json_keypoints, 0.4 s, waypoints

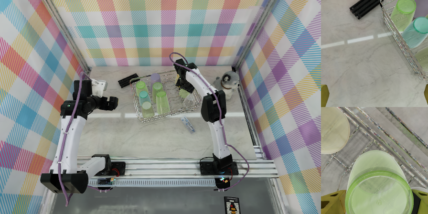R 479 -153 101, 27 -15 -95, -54 -84 -1, 59. L 285 281 276, 64 -14 -75, -20 -98 1, 92. Camera -161 -1 960, 50 1 -86, 0 -100 -1
{"right": {"points": [446.7, -134.2, 215.5, 499.9, -119.4, 102.0, 457.7, -185.8, 100.8]}, "left": {"points": [208.1, 297.4, 366.4, 273.9, 226.2, 276.2, 296.5, 335.7, 275.5]}}

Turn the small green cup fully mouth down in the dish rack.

{"right": {"points": [443.9, -130.9, 215.6, 488.1, -134.1, 102.5, 468.0, -166.4, 101.9]}, "left": {"points": [208.1, 297.4, 366.2, 273.7, 225.6, 276.1, 296.5, 336.3, 275.3]}}
